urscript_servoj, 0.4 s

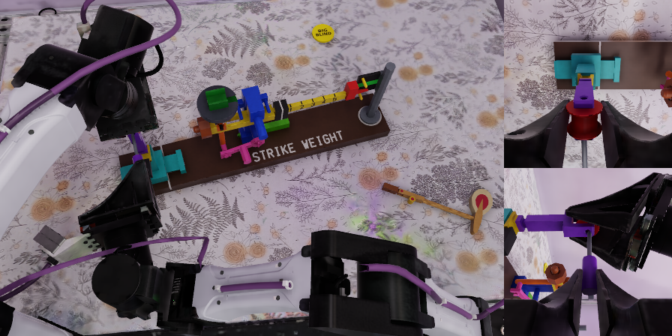R joints 81 129 85 43 68 -89, 246 171 193, 97 23 0, 0 0 100, 14. L joints -26 92 87 -61 -17 -33, 332 184 183, 48 10 -87, 20 -98 0, 29. Camera -47 19 813, 42 -2 -91, -7 -100 -1
servoj([1.4163, 2.2441, 1.4784, 0.7462, 1.1847, -1.5554]) # right
rq_move(212) # right
servoj([-0.4570, 1.6091, 1.5163, -1.0621, -0.3054, -0.5771]) # left
rq_move(170) # left

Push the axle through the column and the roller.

servoj([1.4120, 2.2503, 1.4823, 0.7438, 1.1786, -1.5563]) # right
rq_move(255) # right
servoj([-0.4570, 1.6091, 1.5163, -1.0594, -0.3085, -0.5771]) # left
rq_move(255) # left
